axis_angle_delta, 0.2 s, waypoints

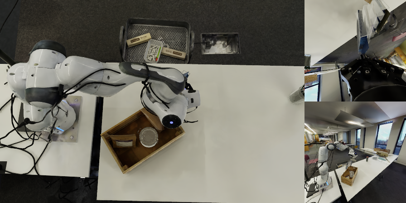R 613 150 287, 20 72 -67, -83 48 27, 1. Camera 485 -289 1517, -1 26 -97, 100 4 0

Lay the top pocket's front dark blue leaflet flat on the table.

position: -0.1 -0.1 1.5; rotation: -0.07 0.95 -0.30 1.4; gripper: 0.0
